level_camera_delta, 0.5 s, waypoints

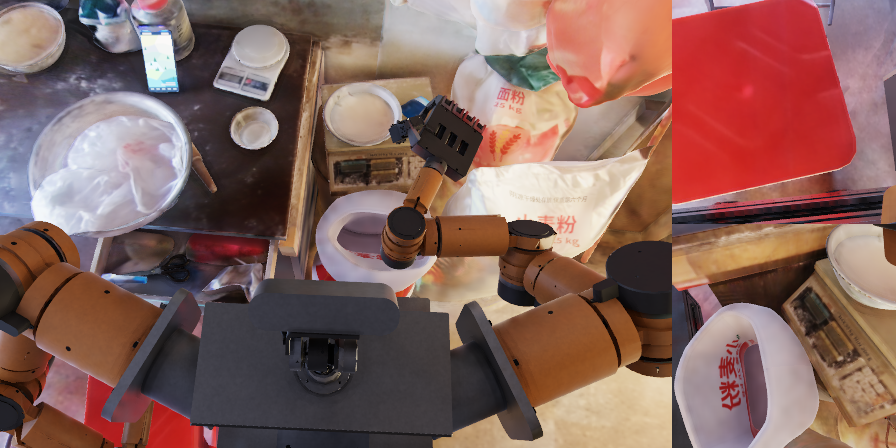R 194 1100 646, -47 84 28, -83 -32 -45, 74, tips -94 -69 153, -120 -145 155, -97 -166 153, -37 -90 43, -18 -109 36. L -362 1310 194, 1 100 5, -55 -4 83, 71, tips -94 69 153, -117 143 154, -93 162 152, -37 90 43, -18 109 35. Camera 1214, 1 94 35, 100 -1 0

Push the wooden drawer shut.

R500500500500500500499t500500500i500500500m500499500r500500501l500500500 L506511547500500500498t500500500i501499500m501499501r500500501l500500500
